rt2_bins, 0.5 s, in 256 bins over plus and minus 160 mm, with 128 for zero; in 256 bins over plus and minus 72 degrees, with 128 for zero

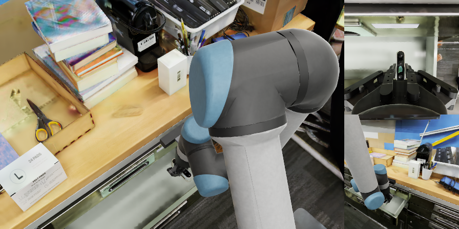R 526 -47 192, 17 0 -99, 5 -100 1, 22. Camera 129 301 1176, 48 -37 -80, -61 -79 0

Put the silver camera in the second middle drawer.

0 128 128 88 128 128 128 255
